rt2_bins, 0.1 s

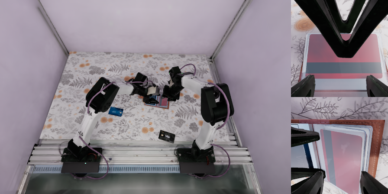R 339 -159 44, 4 29 -96, -21 -93 -29, 42. L 352 -112 16, -15 -87 -47, -98 17 0, 58. Camera -110 4 850, 49 -4 -87, 0 -100 4

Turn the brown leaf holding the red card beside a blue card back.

0 128 129 130 133 127 128 140 128 128 128 128 128 128 97
